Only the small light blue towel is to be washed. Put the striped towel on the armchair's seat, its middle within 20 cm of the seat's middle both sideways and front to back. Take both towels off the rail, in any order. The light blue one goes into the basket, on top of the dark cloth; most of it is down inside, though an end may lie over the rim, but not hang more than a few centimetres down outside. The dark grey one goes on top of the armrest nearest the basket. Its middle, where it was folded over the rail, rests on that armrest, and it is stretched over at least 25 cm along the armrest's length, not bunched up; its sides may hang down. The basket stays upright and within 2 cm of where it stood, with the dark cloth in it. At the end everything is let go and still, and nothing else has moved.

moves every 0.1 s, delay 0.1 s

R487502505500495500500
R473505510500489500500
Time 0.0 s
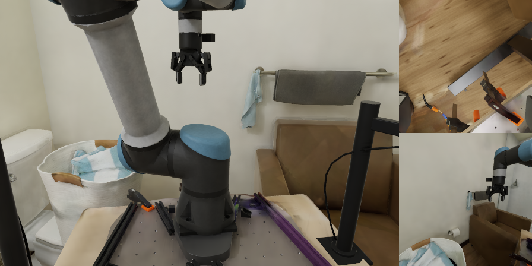C518 R494537492500600498583499444085

R453509518500481500493
R436512525500474500493
R419516531500467500488
R406518536500462500488
R396520539501459501487
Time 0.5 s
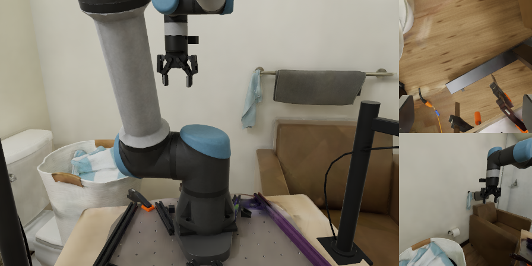C518 R479539498500600498593499462079

R390521540501457501490
R387522541501455501488
R386522541500455500489
R385523542500454500488
R385523542500454500489
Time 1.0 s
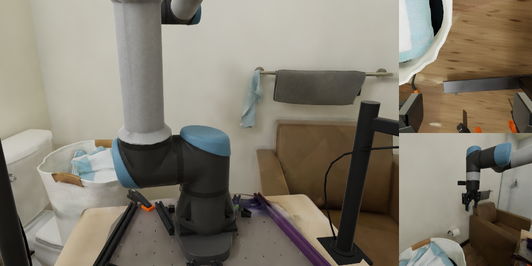C518 R448545510500600499600500506065

R387525541500453500487
R389526540501451500488
R396530537501454500488
R404534534501457500490
R423545527500469500494
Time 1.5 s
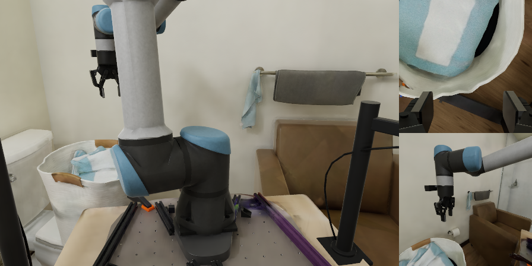C518 R415552523500600500585500552051

R440556521500480500500
R461558513500489500500
R476558507500495500500
R487543503
R494530500
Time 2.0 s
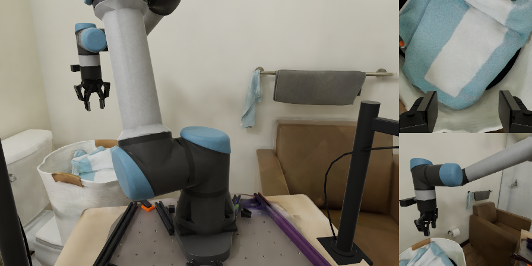C518 R398566530500600501572499569046

R498519499
R500511498
R500507498
R500505498
R500503498
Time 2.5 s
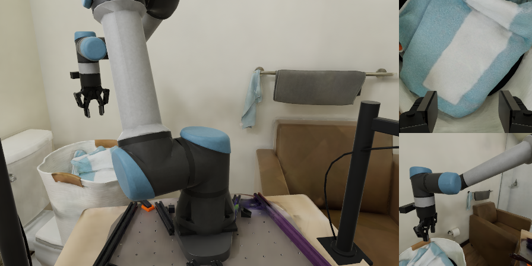C518 R397572530500600501572499569046

hold
hold
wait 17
R501516500
R501533500
R502558500499499500500
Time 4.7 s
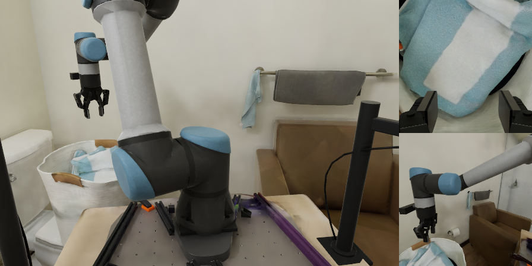C518 R397573530500600501572499569046

R503580500
R503601500
R504615500
R504622499
R504624498
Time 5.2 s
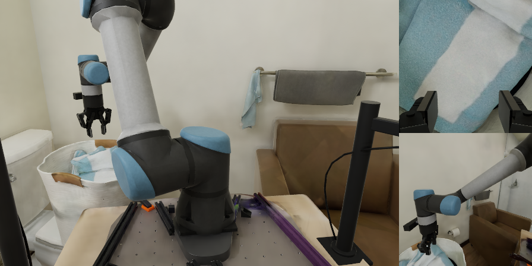C518 R397596531500600501571500570046

R503614497
R503604497
R503585496
R503570496
R503549496
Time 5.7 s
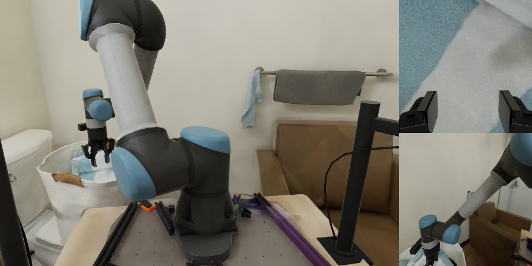C518 R397627531500600501571500570046

R503532496
R503520497
R503512497
R503508497
R502506497
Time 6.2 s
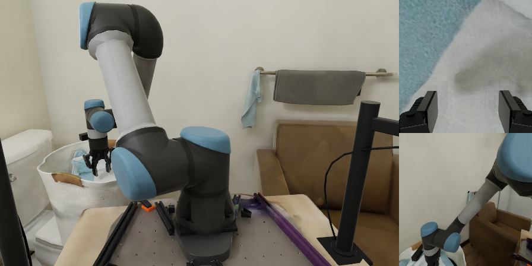C518 R397636531500600501571500570046

R502505497
R502504498
R501502499
hold
hold
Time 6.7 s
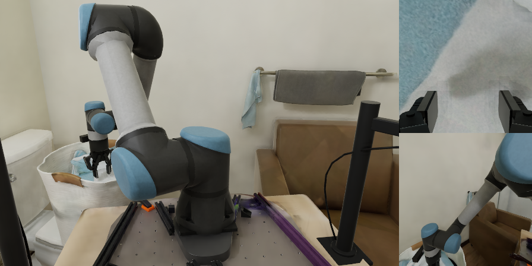C518 R398637530500600500571500570046

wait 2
R500500500
R500501500
R499502500501499500500
R499503500
R499504500
R500504500
R500504499
R500504499
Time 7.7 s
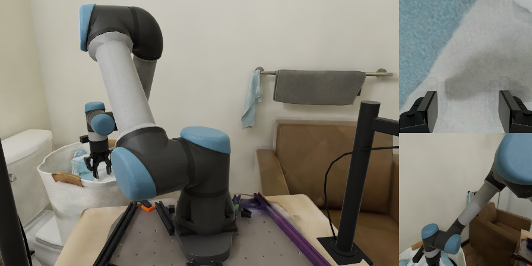C518 R398638530500600500571500570046

R499504499
R499505499
R499505499
R500500500
R500500500
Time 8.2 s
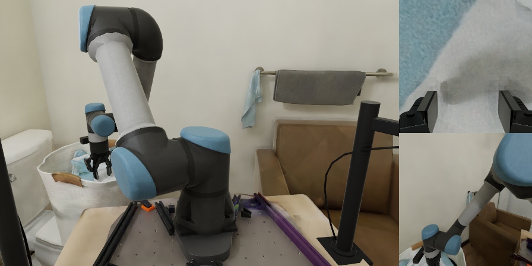C518 R398639530500600500571500571046

hold
hold
R500499500500500500460
R500499500500500500460
R500499500500500500460
hold
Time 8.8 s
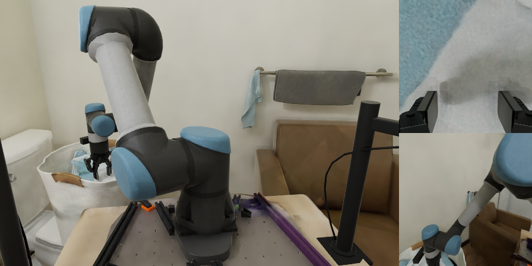C518 R398639530500600500571500571041

R500499500500500500464
R500499500500500500478
R500499500500500500490
R500499500500500500490
R500499500500500500490
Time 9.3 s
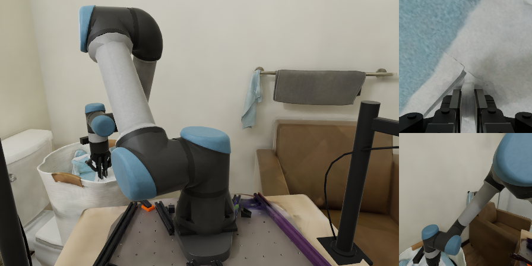C518 R398639530500600500571500571009

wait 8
R500486500
R500471500
R500453500
R499438500
R499426500
R498417500
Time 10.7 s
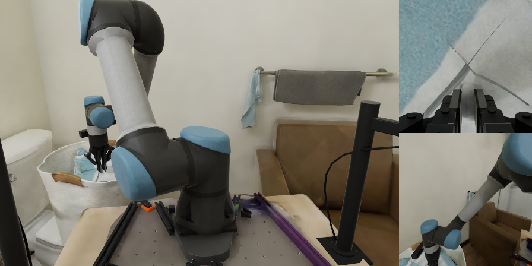C518 R398630530500600500571500571009

R496403501
R494391502
R493380503
R492373503
R492369503
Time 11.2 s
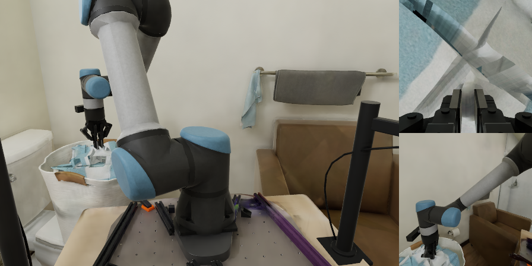C518 R397601529501600499571500571009

R492366503
R492366502
R492365501
R495365501
R497365500
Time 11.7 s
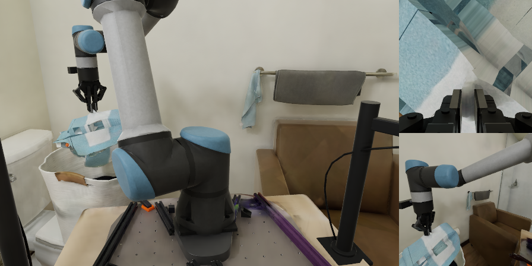C518 R395563530501600500571500571009

R524382502501508501490
R551398503501516501490
R583430505501525500490
R607456506501531500490
R622477507501535500490
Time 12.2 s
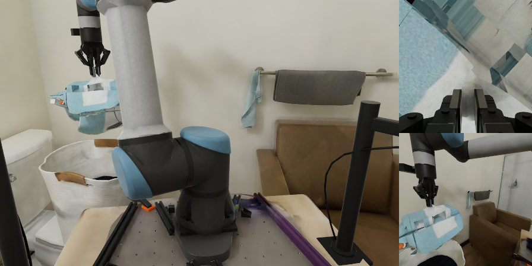C518 R405530531500600500578500563009

R631491507500537500490
R635498507500538500490
R637502508500538500490
R638504507501538500490
R638506506501538500490
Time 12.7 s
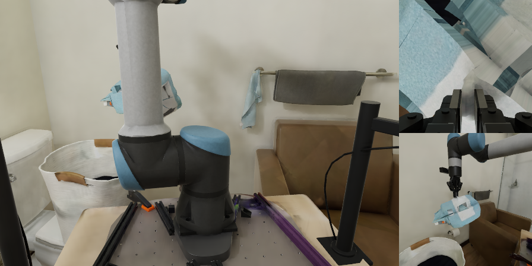C518 R444527534500600500596500529009

R638508504501538500490
R638509503501538500490
R638511501501537500490
R638513499501537500490
R638516497500536500490
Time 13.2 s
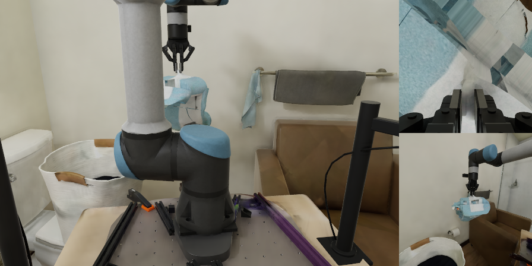C518 R485529535500600500600500491009

R638517496500535500490
R638519494500533500490
R637521492500532500490
R637524491501531500490
R637526489500530500490
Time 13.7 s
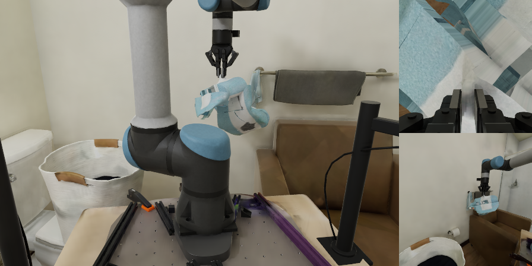C518 R526534534500600500590500456009

R637528488500529500490
R637529486500529500490
R637530485500528500490
R637531485501528500490
R637532484501528500490
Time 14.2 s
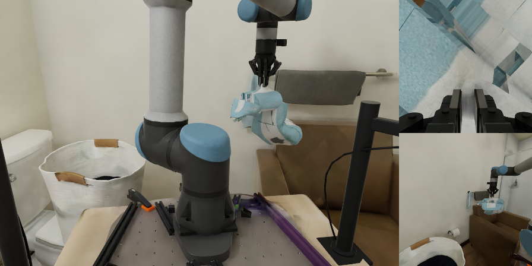C518 R567543530500600500573500432009

R637533483501528500490
R637533483501528500490
R637534482500527500490
R636534482500527500490
R636535482500527500490
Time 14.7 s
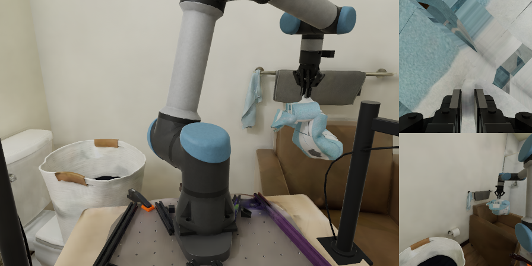C518 R607552524500600500550500414009

R635539482500529499490
R634544482500530499490
R628555483500532499490
R623564483500534499490
R610578485500526500490
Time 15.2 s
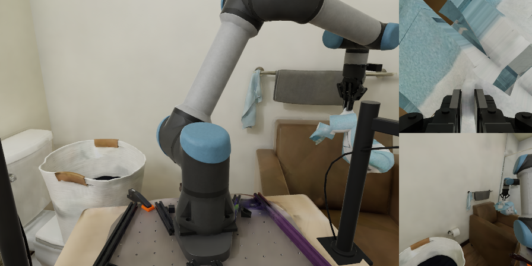C518 R646565519500600500523500403009

R598590487500519500490
R577603490500511500490
R559614492501506499490
R539622495
R524627497
